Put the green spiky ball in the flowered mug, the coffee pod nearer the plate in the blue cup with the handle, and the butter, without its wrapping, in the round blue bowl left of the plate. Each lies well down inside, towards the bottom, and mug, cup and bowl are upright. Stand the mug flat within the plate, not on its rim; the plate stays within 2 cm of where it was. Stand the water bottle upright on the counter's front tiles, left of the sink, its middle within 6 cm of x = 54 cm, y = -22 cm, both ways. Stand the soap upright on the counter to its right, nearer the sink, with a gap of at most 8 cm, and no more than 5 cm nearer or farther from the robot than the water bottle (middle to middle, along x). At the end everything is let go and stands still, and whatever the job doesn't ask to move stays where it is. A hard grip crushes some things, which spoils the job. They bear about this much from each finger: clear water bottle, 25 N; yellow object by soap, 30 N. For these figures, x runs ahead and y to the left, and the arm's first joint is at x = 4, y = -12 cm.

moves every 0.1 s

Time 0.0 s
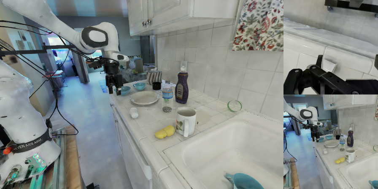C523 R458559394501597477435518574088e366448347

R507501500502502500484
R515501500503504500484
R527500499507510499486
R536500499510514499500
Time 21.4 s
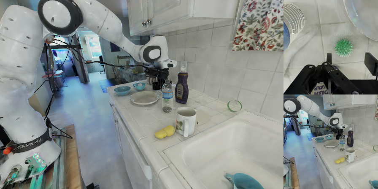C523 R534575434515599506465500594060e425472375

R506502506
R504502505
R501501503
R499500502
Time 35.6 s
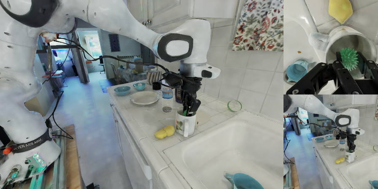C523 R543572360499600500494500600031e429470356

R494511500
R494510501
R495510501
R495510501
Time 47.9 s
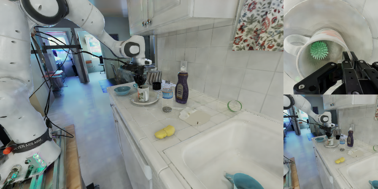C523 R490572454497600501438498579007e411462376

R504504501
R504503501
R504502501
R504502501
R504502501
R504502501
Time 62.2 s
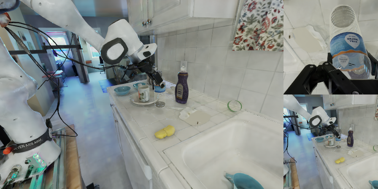C523 R518550398552583517470500595059e387449354

R450508479499505501500
R452509479500505500500
R459508483500504500500
R465508486500503499500
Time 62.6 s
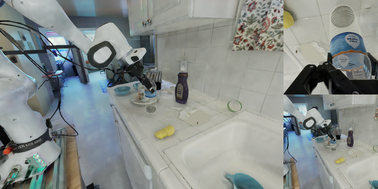C523 R506554393551585515472500596059e378448351

R471507489500503498500
R476507490500503498500
R483504493500503498500
R488504496
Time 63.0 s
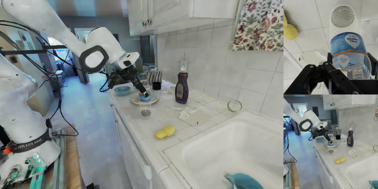C523 R499557390551585514474500596059e373448350

R493504498
R495505499
R496506499
R498504500
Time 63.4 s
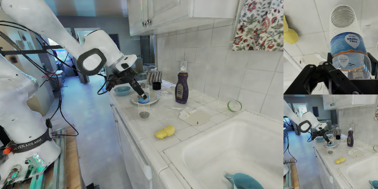C523 R497559389552585514474500597059e372448350

R500504501
R501505501
R502506502
R503505502
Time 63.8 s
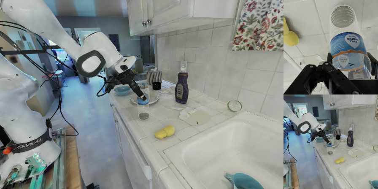C523 R497561389552584513474501597059e373448351

R503503503
R503501503
R503500503
R503500503
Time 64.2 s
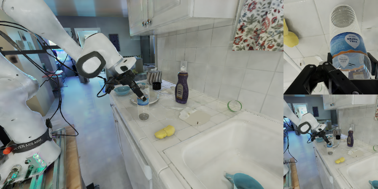C523 R497561389552584513474501597059e373448351

R503500503
R503500502
R502500501
hold
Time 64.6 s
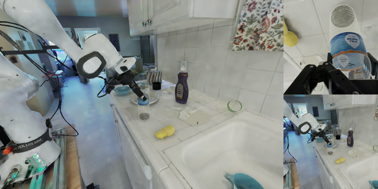C523 R497561389553584513475501597059e374448351

hold
hold
R501499500500500500530
R501499500500500500530
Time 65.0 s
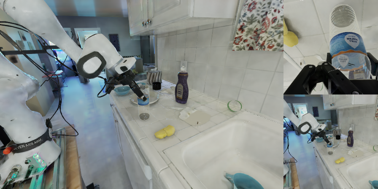C523 R497561389553584513475500597065e374448351

R501499500500500500527
R501499500500500500518
R497493499500500500508
R492486498
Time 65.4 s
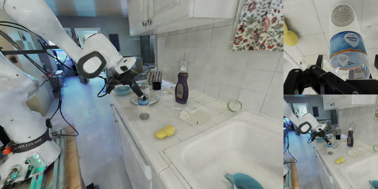C523 R497561389553584513475500597088e373448351

R484473496
R475462493
R474451486500500503500
R475445480500499505500
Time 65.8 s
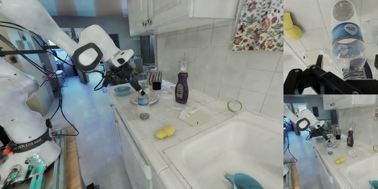C523 R496552387554584512477501597088e365448348

R486449471499498508500
R497455466499497510500
R509472465499496512500
R518488467499496514500
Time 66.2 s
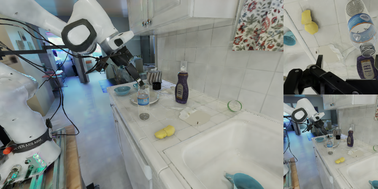C523 R496538375548587509478502597088e356450343

R520500474499496513500
R524513479499496514500
R527522482499495515500
R530528481498495517500
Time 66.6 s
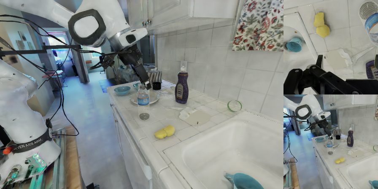C523 R503540366538592507477502597088e366448343

R523522488499495513500
R524525491499496513500
R522529493499496514500
R523533491499496516500
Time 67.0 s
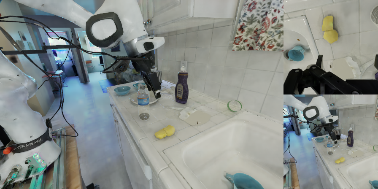C523 R510548360527596505476502597088e380448347

R519526494499496512500
R520529495499496512500
R519533497499496513500
R519536497499496514500
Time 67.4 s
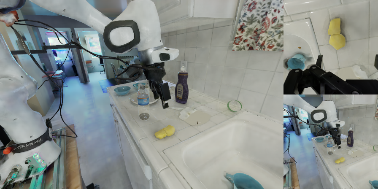C523 R515557357516599502474502597088e393450351

R519537498499496513500
R517536499499496511500
R514531500500496510500
R509522501501497508500
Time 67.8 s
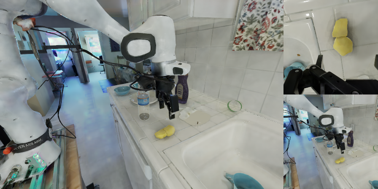C523 R520569355507600499473503596088e406455355

R506516502501497507500
R504512502502497505500
R501510503502497505500
R500509503502498504500
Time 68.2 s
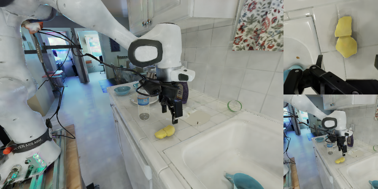C523 R523573355504600498473503596088e412457357

R499508503502498504500
R498505504502498504500
R498505504503498504500
R497505505503498504500
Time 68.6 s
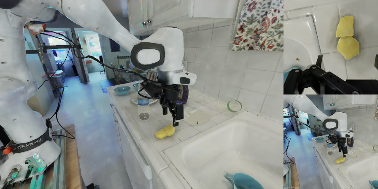C523 R523576354503600498473503596088e414459357

R497506505503497503500
R496504505502497503500
R496502505503497503500
R497499505503498502500
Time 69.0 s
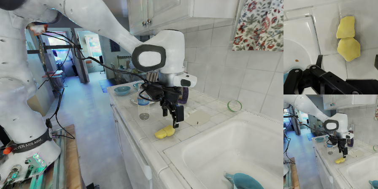C523 R523578354502600497472503596088e415459358

R497498505503498502500
R496498505503498502500
R496498505503498502500
R496498504502498502500
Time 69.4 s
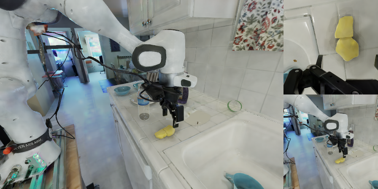C523 R523577355501600499471501596088e415460358

R497498502
R498499501
hold
hold
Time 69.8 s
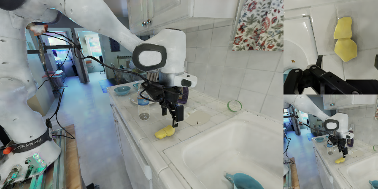C523 R523577355500600500470500596088e415460358

hold
hold
R500506501500500500478
R500512501500500500478
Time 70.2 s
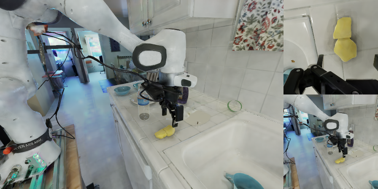C523 R522577356499600500470500595080e415460358

R500520501500499500481
R501524500500498499491
R502525500
R503520500
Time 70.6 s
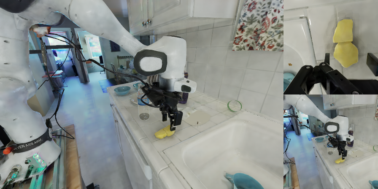C523 R522583356498600500469499595066e418461359

R503517500
R503514501
R502513501
R502513501
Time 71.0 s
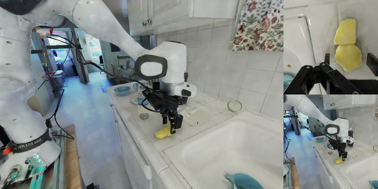C523 R522586355498600500469499595066e419463359

R502512501
R502512501
R502512502
R502510502
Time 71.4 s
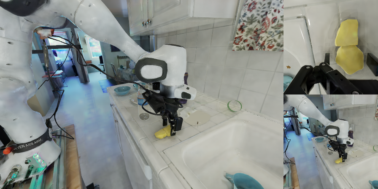C523 R522588355498600500469499595066e420463360

R501508502
R501506502
R501504502
R501504502
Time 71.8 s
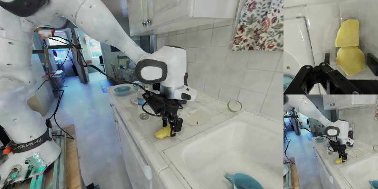C523 R522589355498600500469500595066e421464360

R501504502
R500503502
hold
hold
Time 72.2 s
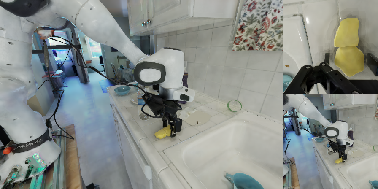C523 R523591356500600500468500595066e421464360

R500498499
R500497499
R499497500
R499497501
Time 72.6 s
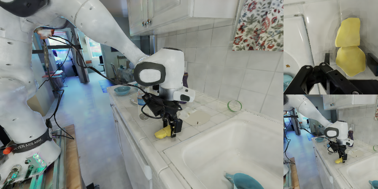C523 R523591356500600500469500595066e421464359

R499498501
hold
hold
hold
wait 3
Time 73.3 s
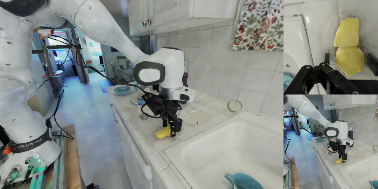C523 R523590356500600500469500595066e421463359

R500500500499500501472
R500500500499500501472
R500500500499500501475
R500500500499500501485
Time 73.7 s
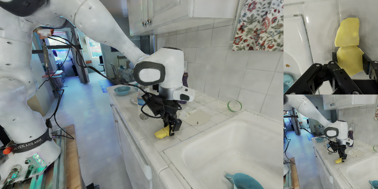C523 R523590356501600500469500595041e421463359

R500500500499500501495
hold
hold
hold
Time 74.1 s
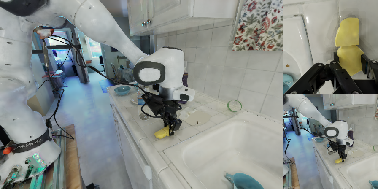C523 R522590356500600500468500595039e420463359

hold
hold
hold
R502501499
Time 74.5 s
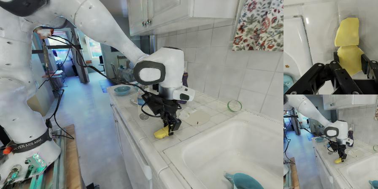C523 R522590356499600500468500595039e420463359

R502501499
R502501499
R502501499
R502501499
R502501499
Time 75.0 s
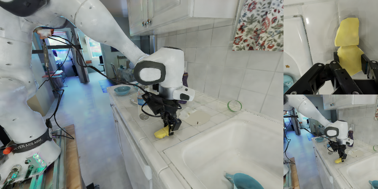C523 R522590356499600500469500595039e421463359

R501501499
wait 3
R500492499
R500484499
R503474508501499500500
R505466518501498500500
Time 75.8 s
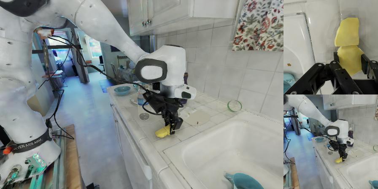C523 R524588356499600499468501595039e420463360

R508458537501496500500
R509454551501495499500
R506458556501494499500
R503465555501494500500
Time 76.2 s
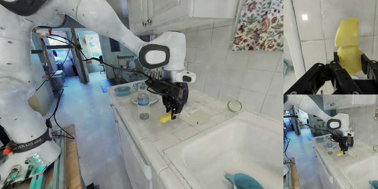C523 R527577370500600499464501593039e418462362

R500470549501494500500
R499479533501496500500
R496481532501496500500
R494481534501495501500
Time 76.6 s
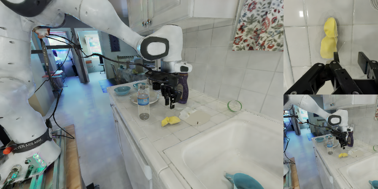C523 R528571381500600499459501591039e417462365

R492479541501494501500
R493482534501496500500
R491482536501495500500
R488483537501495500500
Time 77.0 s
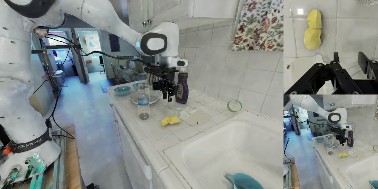C523 R527567392500600499455501589039e417462367

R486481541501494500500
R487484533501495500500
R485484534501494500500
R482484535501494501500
